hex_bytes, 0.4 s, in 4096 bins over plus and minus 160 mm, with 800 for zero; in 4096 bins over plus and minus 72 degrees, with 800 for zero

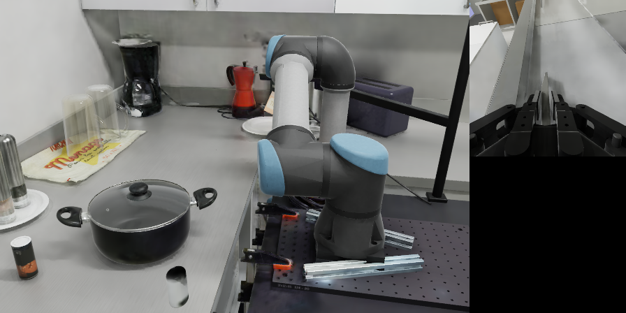R 398 696 1300, 93 -4 36, -2 99 15, 15. Camera 622, 0 40 92, 100 0 0

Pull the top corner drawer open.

8B57BA76D7F182E7DDFF5
